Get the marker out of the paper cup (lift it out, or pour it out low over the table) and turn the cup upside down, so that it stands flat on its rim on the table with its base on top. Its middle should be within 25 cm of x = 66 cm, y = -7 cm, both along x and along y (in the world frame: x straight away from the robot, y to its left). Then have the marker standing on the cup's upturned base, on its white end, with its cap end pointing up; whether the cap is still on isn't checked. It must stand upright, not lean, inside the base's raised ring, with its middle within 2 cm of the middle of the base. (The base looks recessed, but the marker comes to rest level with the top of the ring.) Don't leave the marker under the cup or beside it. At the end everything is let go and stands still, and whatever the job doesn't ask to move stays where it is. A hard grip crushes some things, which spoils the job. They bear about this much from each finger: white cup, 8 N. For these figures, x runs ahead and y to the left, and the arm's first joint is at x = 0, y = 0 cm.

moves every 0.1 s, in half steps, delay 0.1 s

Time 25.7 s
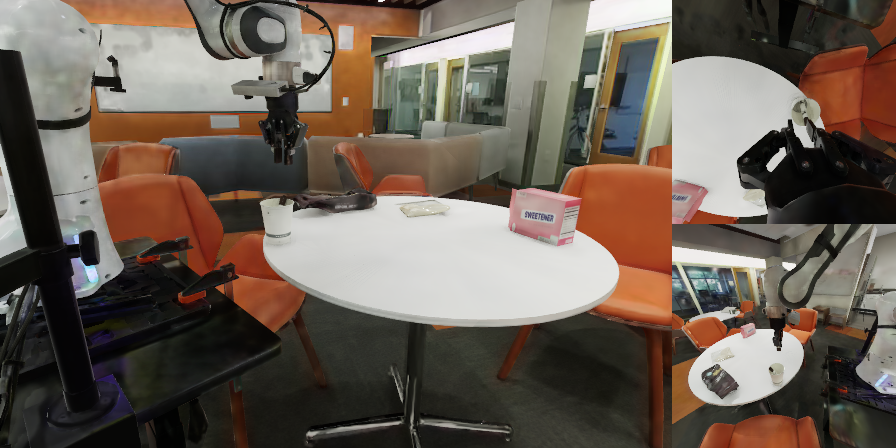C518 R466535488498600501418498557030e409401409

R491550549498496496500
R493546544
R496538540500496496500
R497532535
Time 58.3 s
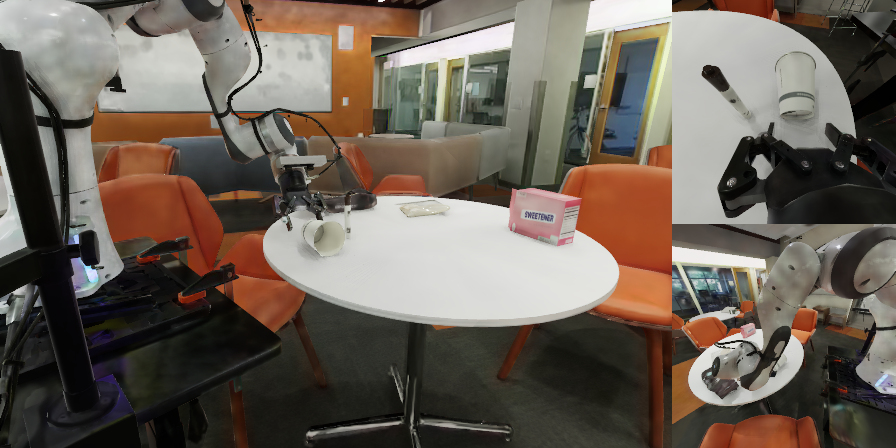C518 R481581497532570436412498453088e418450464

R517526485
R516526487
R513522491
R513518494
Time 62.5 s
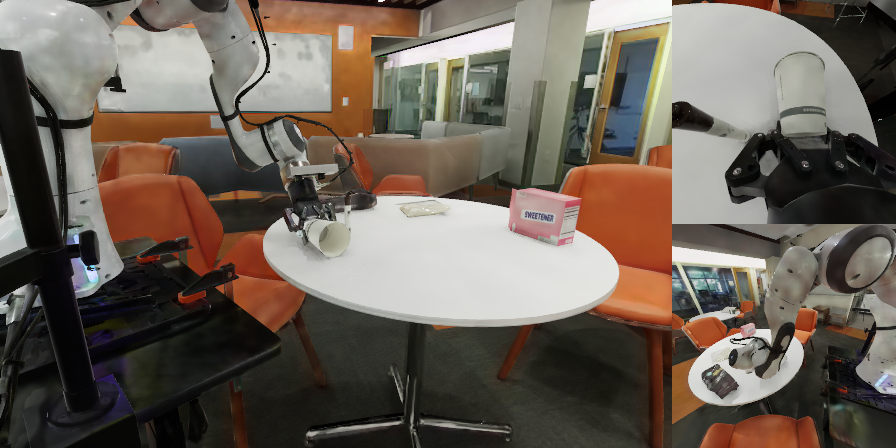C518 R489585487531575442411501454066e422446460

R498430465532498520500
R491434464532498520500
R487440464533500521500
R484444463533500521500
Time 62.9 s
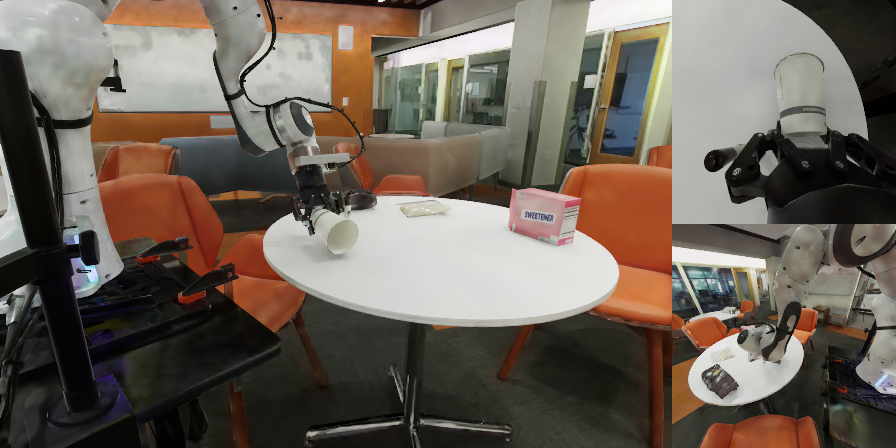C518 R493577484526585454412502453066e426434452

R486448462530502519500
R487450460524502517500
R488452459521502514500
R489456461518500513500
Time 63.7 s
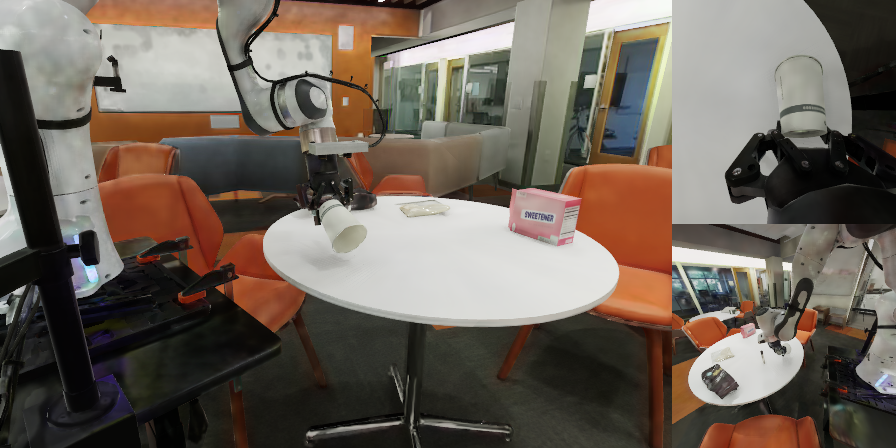C518 R497568474515595474412501453066e430420435

R493474468519500511500
R491478473517500512500
R489480479516500510500
R488482481516500510500
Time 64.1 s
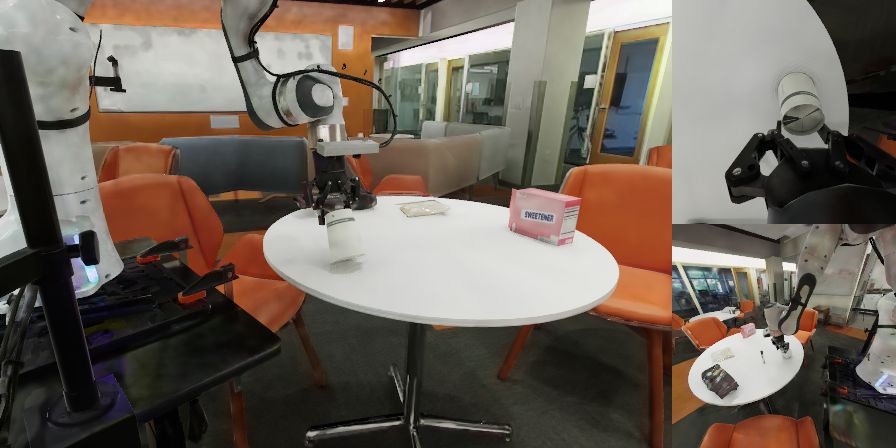C518 R499567469510598483411501454066e433417428

R491484482513500509500
R491484482513500507500
R492484484513500507500
R492484484513500507500
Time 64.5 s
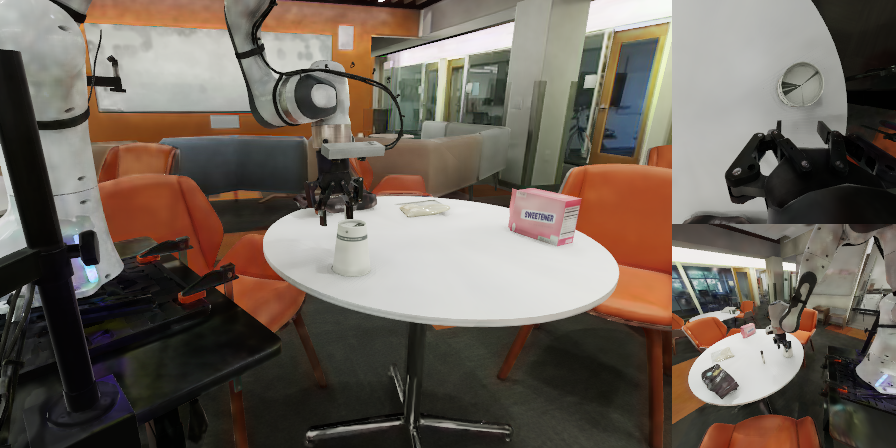C518 R500566466507599488411500454066e434416425

R491484487513500507500
R490484489509500504500
R488484495506498504500
R484486499
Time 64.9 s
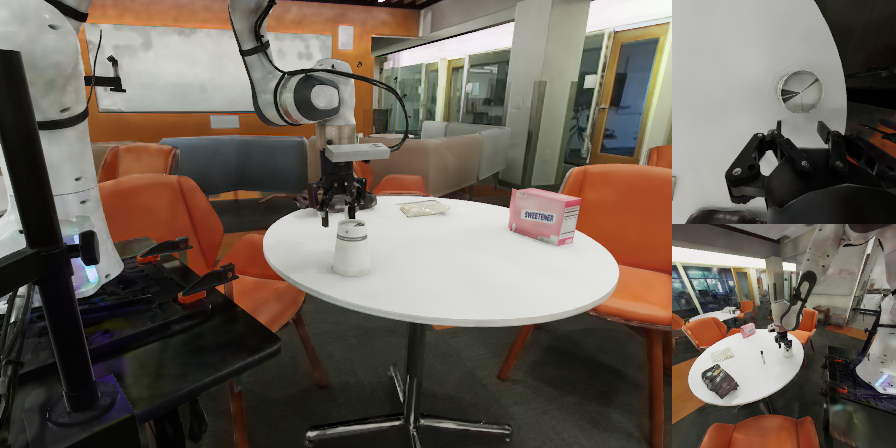C518 R501566464504600492411500454066e436415422

R483486502
R485486501
R487486500
R488486499
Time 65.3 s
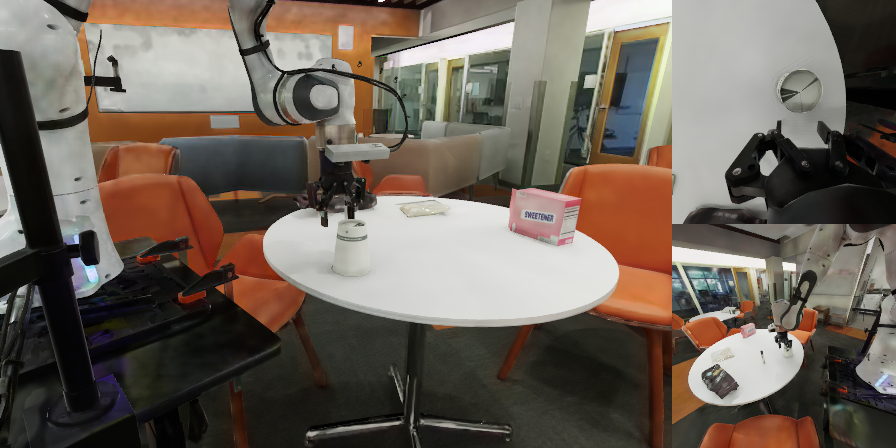C518 R500566464504600493412500453066e435415422

R492490497
R495494498
hold
hold
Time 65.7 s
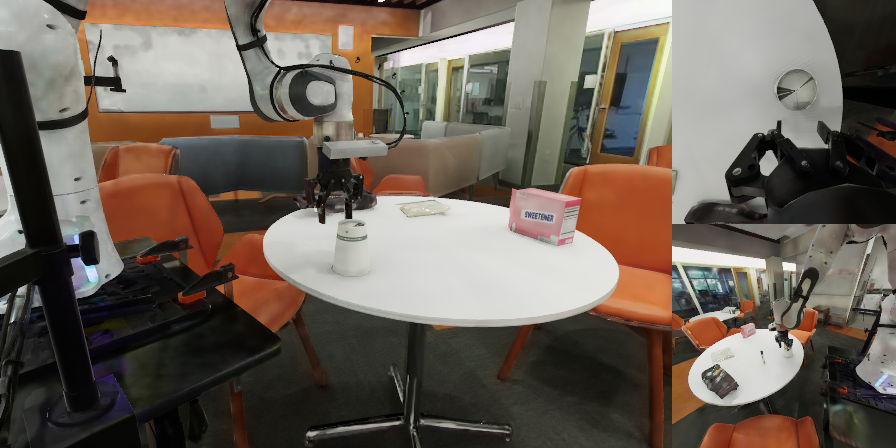C518 R499564464504600494412500453066e434414421

R501504502
R503504501
R503504501
R503504501
R503504501
R503504501
R503504501
R503504501
R499482507
R496462513
R493434526497502499500
R488408535
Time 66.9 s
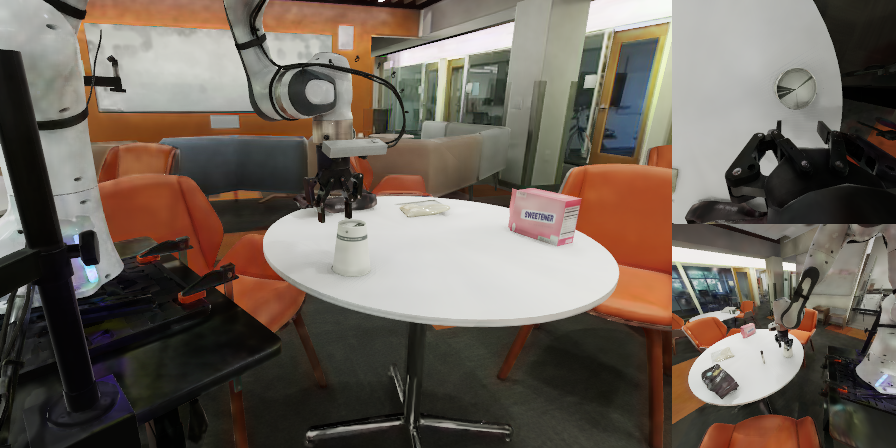C518 R499563465504600495412501453066e433413420

R492408555489502496489
R494420572483502493489
R498440577479502490491
R507462581475502486500
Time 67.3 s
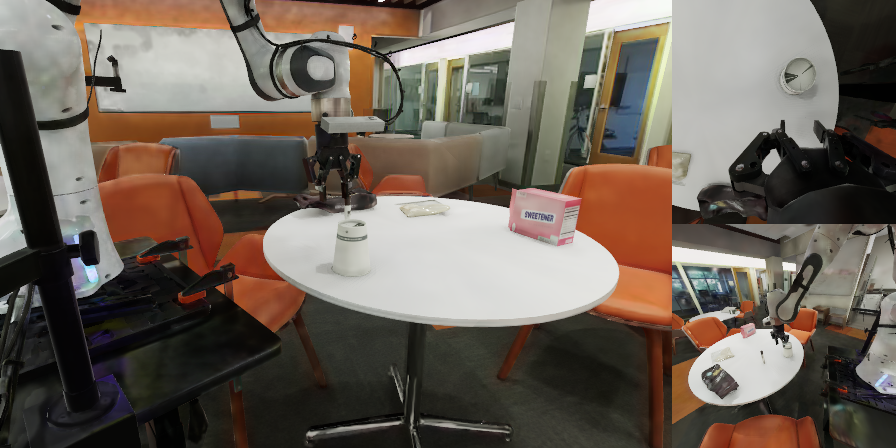C518 R498552473505600493412501452054e428410419

R519476582470504486500
R529488584470504484500
R539496590467504483500
R544500592466504481500
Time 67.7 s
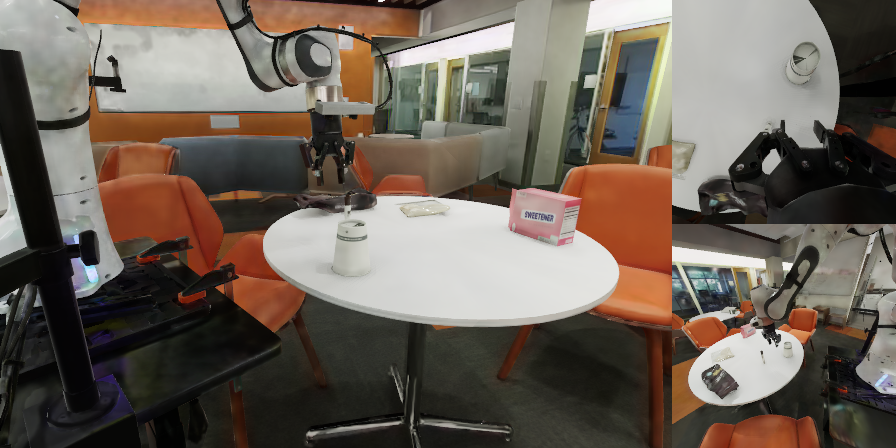C518 R496546486509598483412500452054e427412425

R546500591467504479500
R542502566473504482500
R540508558478504482500
R540510549481504485500
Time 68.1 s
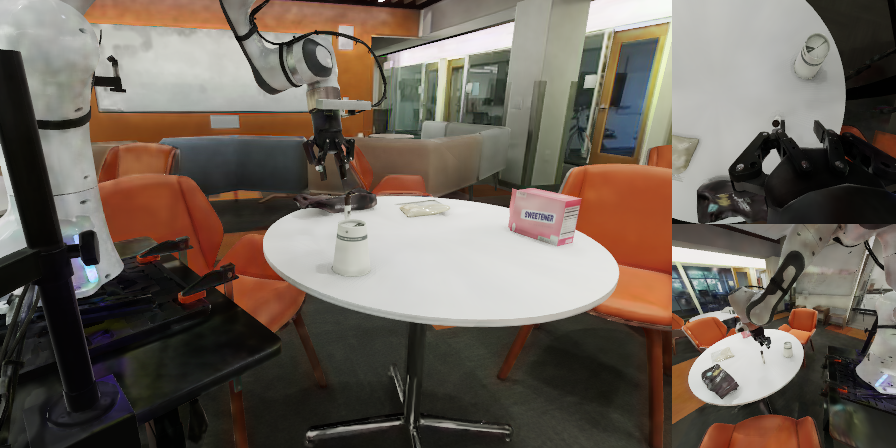C518 R498546498514595472413498452054e429420436

R540510545481504485500
R537510542484504486500
R532506533487504487500
R530508525488504486500
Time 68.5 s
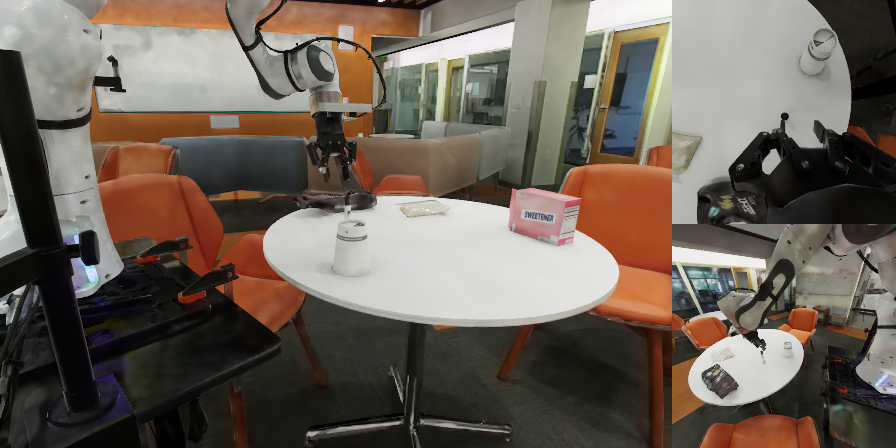C518 R500548505515593468412498452054e430426442

R527508518489504487500
R525508514489502487500
R524506512490502489500
R522506513490502489500
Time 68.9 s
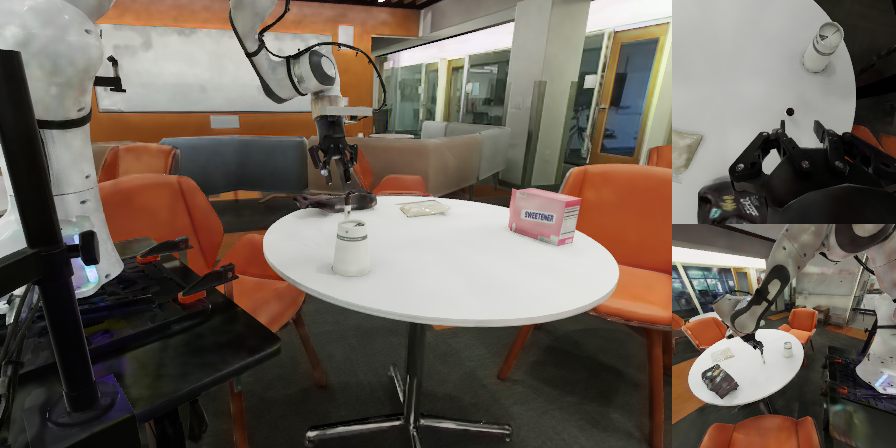C518 R501551508516593467412498452054e431429445

R522506513492502488500
R521504510492502488500
R519500506492504488500
R519496502492504488500
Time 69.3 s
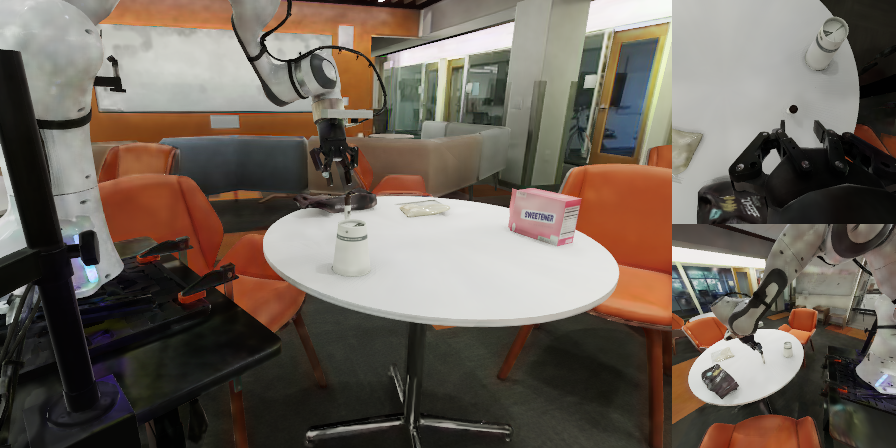C518 R502552510516593466412498452054e432431446

R518494500492504488500
R517492498490502489500
R517492498490502489500
R513496500493502490500
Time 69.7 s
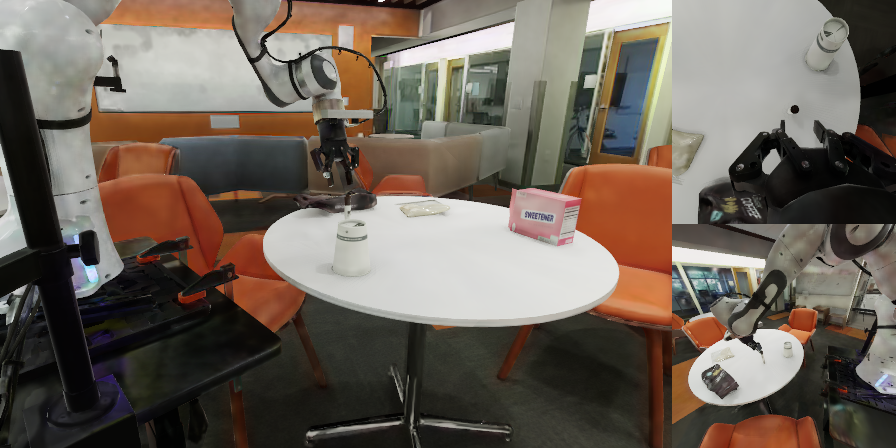C518 R503552510517592465412499452054e432432447

R510498502496502493500
R504500500
hold
hold
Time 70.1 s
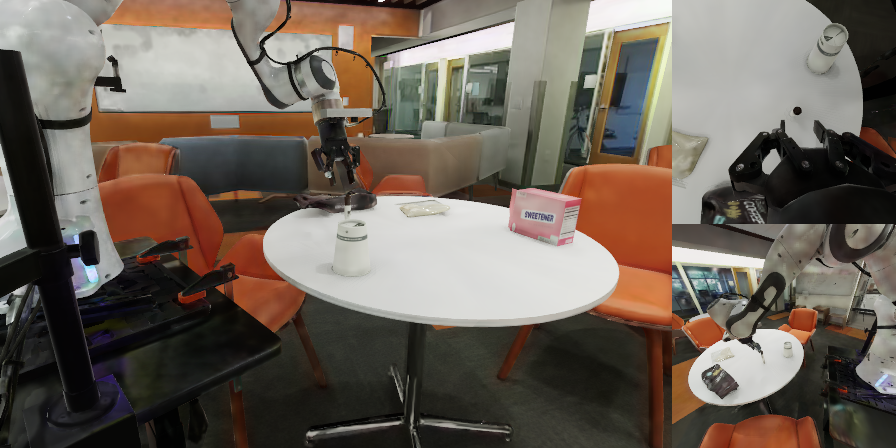C518 R504552510521591463412501453054e431433448

hold
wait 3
R499512494
R501524488
R504538482
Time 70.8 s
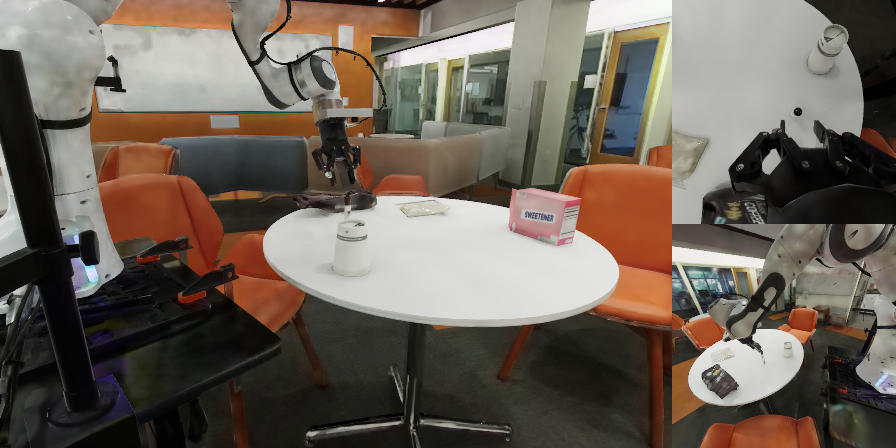C518 R504552510521590463412501453054e432434449

R507550479
R511556477
R512556479
R508542485
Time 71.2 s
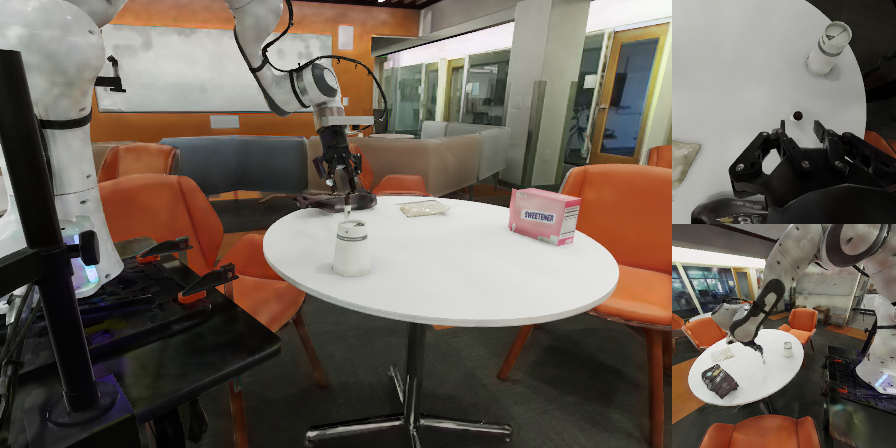C518 R505558507520590461411500453054e433436449

R507536487
R504530491
R504528491
R504528491
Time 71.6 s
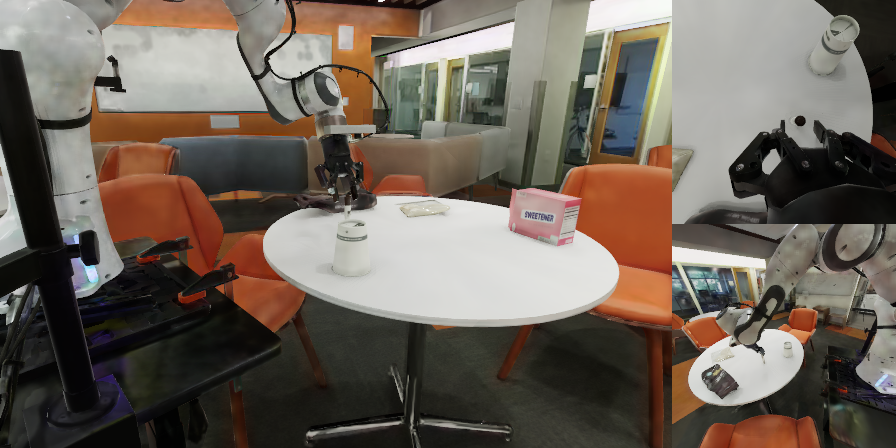C518 R506562505520590461411500453054e434438450

R504526491
R505526493
R505526493
R504526494
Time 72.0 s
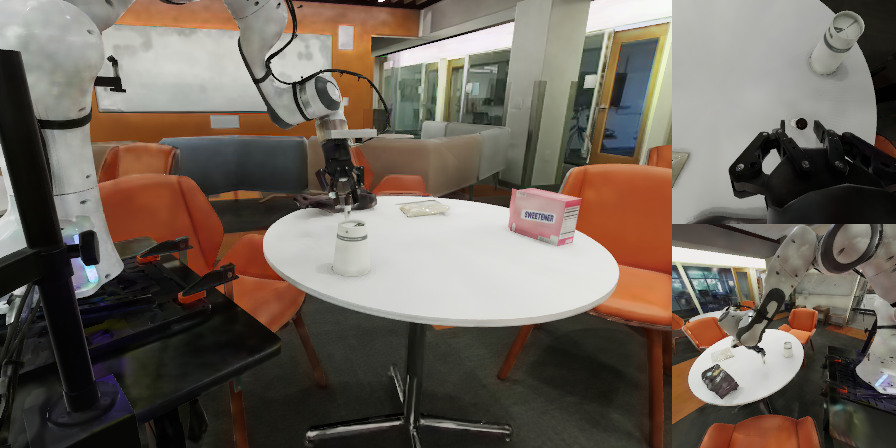C518 R507565504520590461411500453054e434439450

R504520494
R503516496
R501510497
R500508500
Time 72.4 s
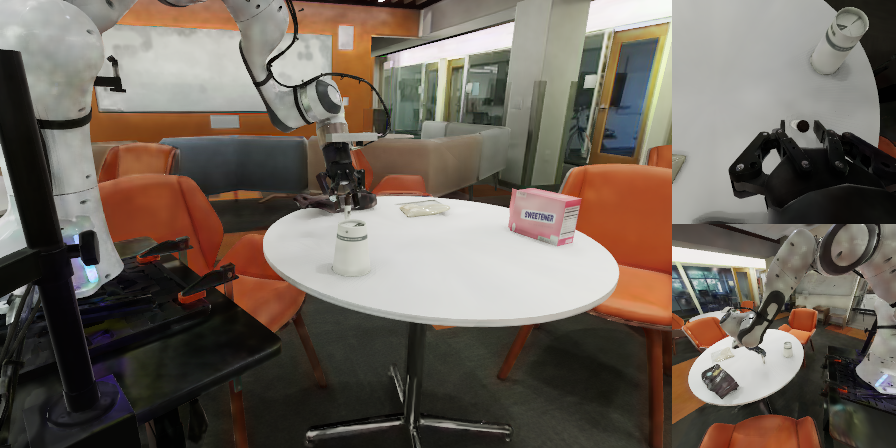C518 R507567504520590461411499453054e435439450

R500508500
R500508500
R498506496
R498504496
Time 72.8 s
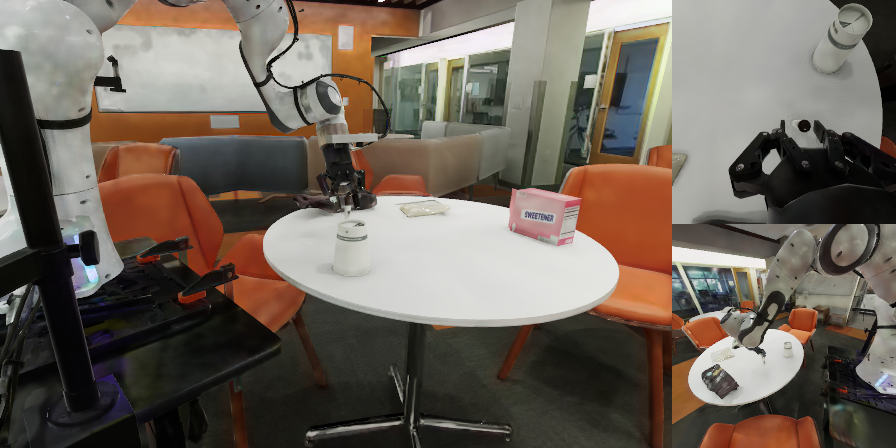C518 R508567504521590462412500453054e435439450

R496500497
R497496499
R496494500
R496494500
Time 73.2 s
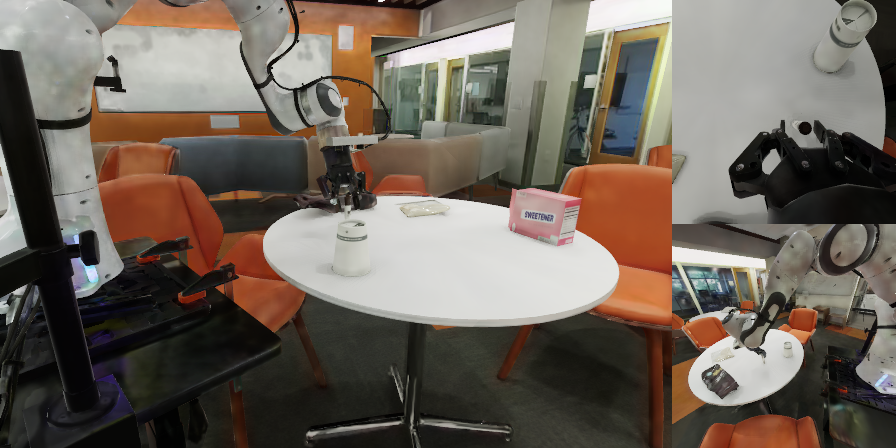C518 R508568503521591463412501453054e435439450

R496494500
R496494500
R497496499
hold
hold
